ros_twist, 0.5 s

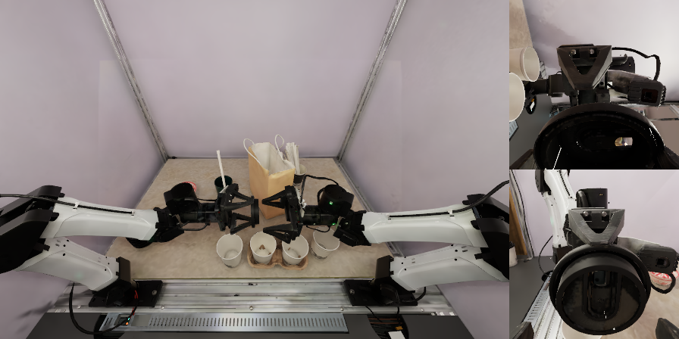R 130 -40 251, 0 100 1, 100 0 -2, 94. L 136 10 259, 0 -100 4, 1 4 100, 90. Camera -155 -4 663, 77 0 -64, 0 -100 0

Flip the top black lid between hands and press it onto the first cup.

right_twist: {linear: {x: 0.000, y: 0.018, z: 0.000}, angular: {x: 0.00, y: 0.00, z: 0.00}}
right_gripper: {position: 0.094}
left_twist: {linear: {x: 0.000, y: 0.000, z: -0.003}, angular: {x: 0.01, y: 0.01, z: 0.00}}
left_gripper: {position: 0.086}
